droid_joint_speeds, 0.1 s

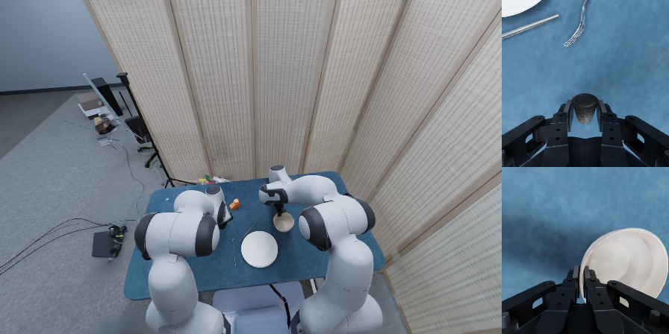R joints 3 20 10 -119 -6 127 42, 520 -135 104, -20 -8 -98, -91 -35 21, 4. L joints -17 12 11 -141 -5 152 101, 478 202 68, -1 0 -100, -53 85 1, 28. Camera -114 17 1136, 71 0 -71, -2 -100 -3

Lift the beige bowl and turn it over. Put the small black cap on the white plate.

[-0.04, -0.17, 0.08, -0.10, 0.09, 0.07, -0.28, 1.00, -0.11, -0.05, -0.01, -0.08, 0.01, 0.04, -0.45, 1.00]
